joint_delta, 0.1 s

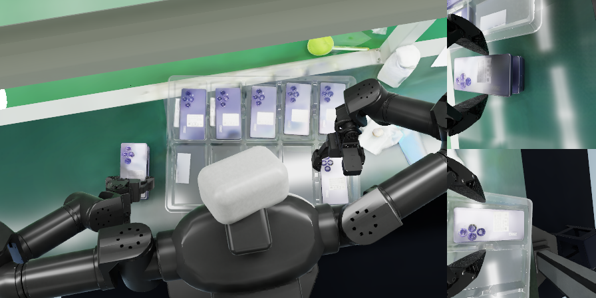R joints -96 -69 137 -108 24 -43 52, 159 -316 45, -41 5 -91, 11 99 0, 92. L joints -58 92 -106 -141 -84 -17 -47, 237 281 55, 35 -5 -94, 17 98 1, 78. Camera 11 47 1700, 16 -3 -99, -17 -99 0

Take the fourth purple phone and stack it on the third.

R523517502514516513477501 L507486492515492510502487
